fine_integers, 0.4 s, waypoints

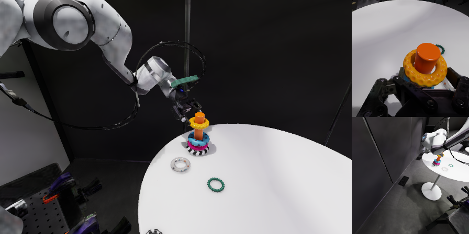R 697 -75 152, -1 -82 -58, -100 0 2, 83. Camera 186 -487 528, 60 64 -48, 72 -69 -1
69740,-7475,15193,16484,-16291,8298,8282

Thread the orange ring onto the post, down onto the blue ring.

70630,-7410,11371,16445,-16315,8685,6138
